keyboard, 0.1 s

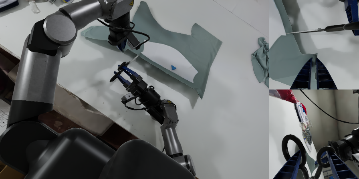R 72 738 280, -78 -8 62, 23 -96 17, 58. L 84 747 401, 18 96 -19, -71 0 -70, 9. Camera 877, 19 95 24, 98 -20 0

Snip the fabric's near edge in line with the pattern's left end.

R> d4 r6 s17 L> a1 s1 x9
